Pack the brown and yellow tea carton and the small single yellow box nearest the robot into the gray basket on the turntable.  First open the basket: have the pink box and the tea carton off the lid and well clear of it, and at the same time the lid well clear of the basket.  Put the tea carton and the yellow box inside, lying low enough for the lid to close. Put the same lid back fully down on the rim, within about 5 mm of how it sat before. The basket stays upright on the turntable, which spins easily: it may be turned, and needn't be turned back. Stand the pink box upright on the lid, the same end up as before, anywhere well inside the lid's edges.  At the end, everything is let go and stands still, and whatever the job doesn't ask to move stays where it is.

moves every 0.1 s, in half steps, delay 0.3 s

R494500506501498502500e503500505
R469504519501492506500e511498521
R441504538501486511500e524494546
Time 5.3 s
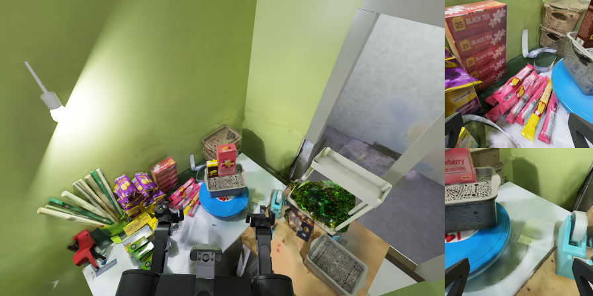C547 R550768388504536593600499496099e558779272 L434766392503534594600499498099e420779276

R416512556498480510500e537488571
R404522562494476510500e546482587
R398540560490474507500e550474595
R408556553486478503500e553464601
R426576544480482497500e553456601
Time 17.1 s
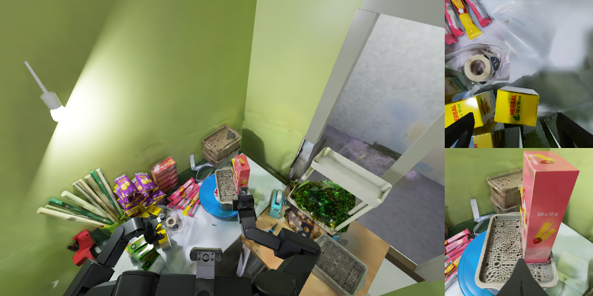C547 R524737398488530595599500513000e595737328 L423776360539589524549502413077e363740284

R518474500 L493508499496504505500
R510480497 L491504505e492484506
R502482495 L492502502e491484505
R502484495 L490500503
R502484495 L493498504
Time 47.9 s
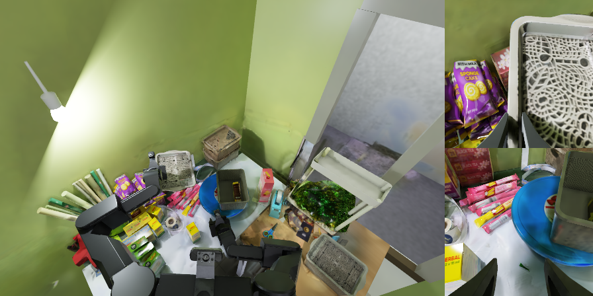C547 R489772374464548580591500541045e577751330 L418722415483571568597500524012e372700339

R475566445514490504500
R480556454508492502500
R485542467505494502500
R488532473505496502500
R493520483
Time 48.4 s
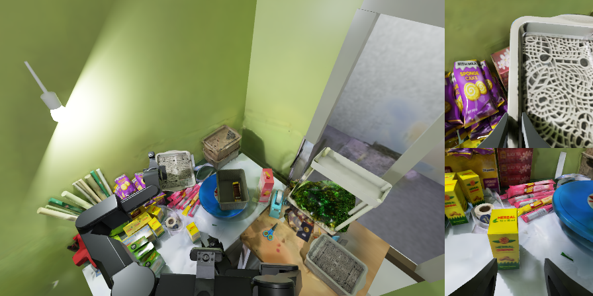C547 R478787355448530580584501555045e575764313 L418722415483571568597500524012e372700339

R497514490
R498506496
hold
hold
hold
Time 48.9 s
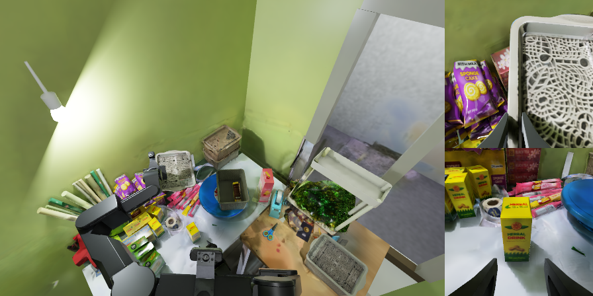C547 R477792351445527579582500557045e574766309 L418722415483571568597500524012e372700339

hold
hold
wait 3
R495508507504500503535
R488516515509500504535
R483534527511502508521
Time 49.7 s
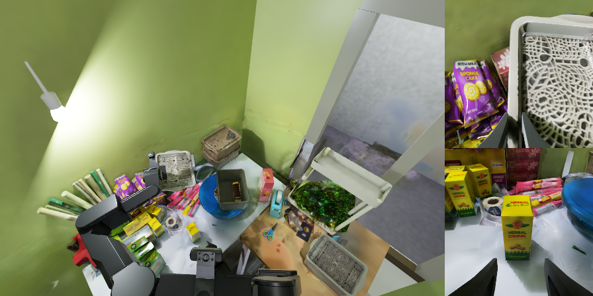C547 R476793350445527579582500557045e573767309 L418722415483571568597500524012e372700339

R479546538515502510500
R480552547515504508500
R478552552514504504500
R480540551508504502500
R481530551505504502500
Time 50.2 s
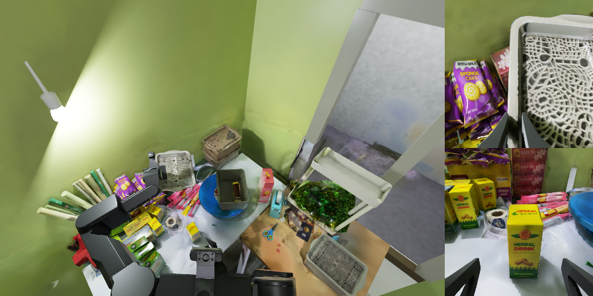C547 R470797355442511581581501558078e568769308 L418722415483571568597500524012e372700339

R487514548
R490506546
R493496542504502500500
R496494539
R499496528
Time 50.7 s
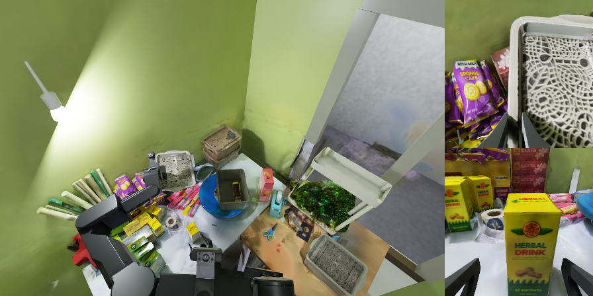C547 R464805362442505581582501558078e559772309 L418722415483571568597500524012e372700339

R503492523
R503490519
R505490518
R505490518
R503490519
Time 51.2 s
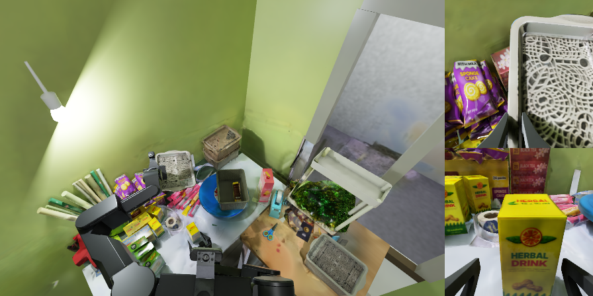C547 R462806365442505582582500558078e556772311 L418722415483571568597500524012e372700339

R504490516
R502496508
hold
hold
hold
R502500499500500500460
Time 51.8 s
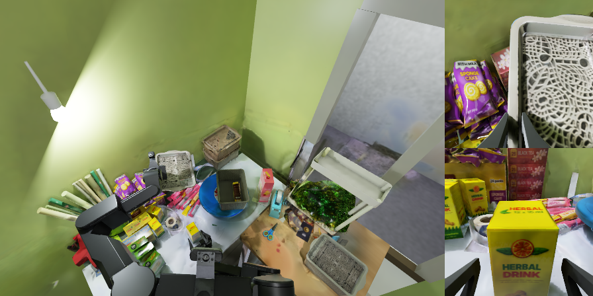C547 R463804368443504582582500557078e556771312 L418722415483571568597500524012e372700339

R500500500500500500460
R500500500500500500460
R500500500500500500460
R500500500500500500460
R500500500500500500460
R500480500
